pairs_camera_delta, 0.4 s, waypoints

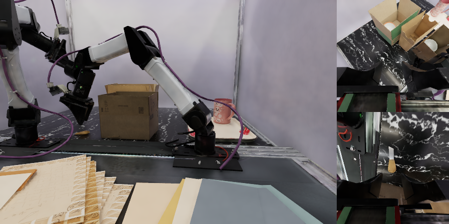R -355 30 763, -38 92 13, -13 -19 97, 58. L -464 -215 858, 64 35 68, 68 14 -72, 61. Camera 250, 0 -98 -20

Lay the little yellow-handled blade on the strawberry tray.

R: position x=+0 y=+34 z=+9 rotation rx=+0.9 ry=-0.2 rz=+0.8 grip=+1 | L: rotation rx=+0.0 ry=-0.1 rz=+0.0 grip=+1
